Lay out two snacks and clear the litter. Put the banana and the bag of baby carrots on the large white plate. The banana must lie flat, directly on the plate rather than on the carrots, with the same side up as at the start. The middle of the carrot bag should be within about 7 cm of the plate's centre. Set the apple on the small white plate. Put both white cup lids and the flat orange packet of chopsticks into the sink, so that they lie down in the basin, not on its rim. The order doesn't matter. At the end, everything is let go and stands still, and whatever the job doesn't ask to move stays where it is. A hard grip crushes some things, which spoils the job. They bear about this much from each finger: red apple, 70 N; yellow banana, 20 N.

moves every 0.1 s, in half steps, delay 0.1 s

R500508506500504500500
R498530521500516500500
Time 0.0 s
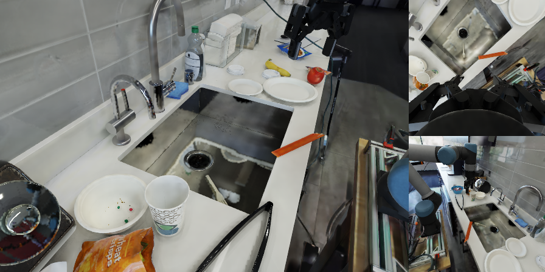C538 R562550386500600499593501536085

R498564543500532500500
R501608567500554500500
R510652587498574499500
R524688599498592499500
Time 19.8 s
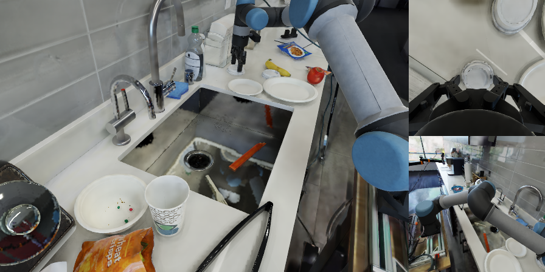C538 R547626545500600500522500402085

R498504496
hold
hold
hold
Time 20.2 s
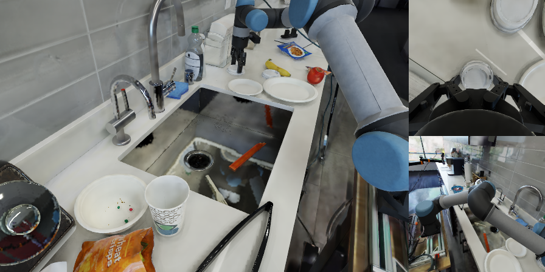C538 R547626544500600499522499403085

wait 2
R502498501501502498492
R502498501501502498492
R502498501500502500492
hold
R500486500
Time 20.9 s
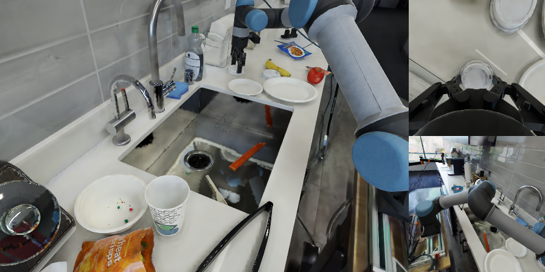C538 R547626544500600500521499402079

R500474500
R500462500
R500452503
R499442504
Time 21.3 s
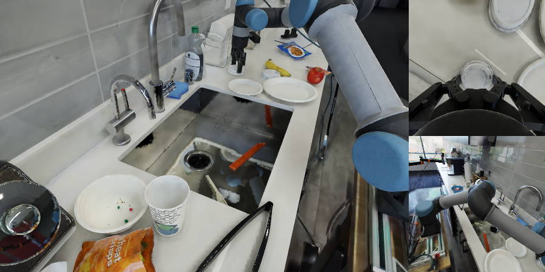C538 R547625543500600498521498402079

R499436507
R499436507
R498446509
R498458509
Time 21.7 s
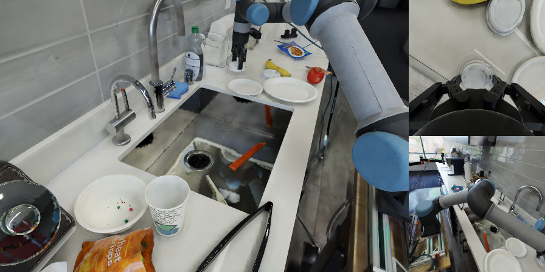C538 R548620543501600498521498402079

R498468509
R498474509
R498476509
R498478509
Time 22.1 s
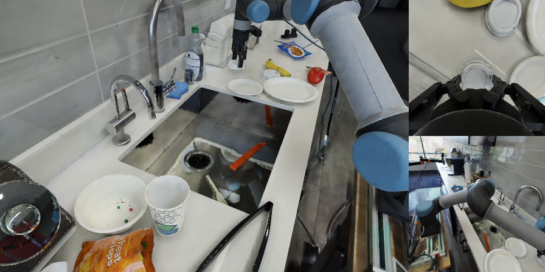C538 R548619543501600498521498402079

R499480507
R499484507
R502490504
R500496503
